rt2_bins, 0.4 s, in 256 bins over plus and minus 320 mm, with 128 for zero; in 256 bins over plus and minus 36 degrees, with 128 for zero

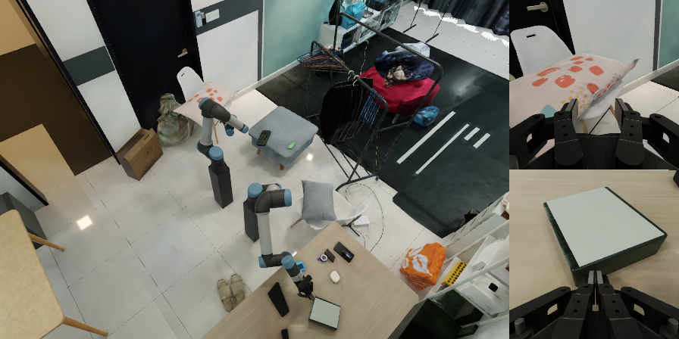R -256 -1068 791, 1 -79 -62, -100 -2 0, 1. L 389 633 700, 46 85 -25, 85 -50 -17, 43. Camera -817 -1176 2728, 39 45 -80, 75 -66 0

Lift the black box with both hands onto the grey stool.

0 134 123 128 128 128 123 253 128 128 128 128 128 128 127
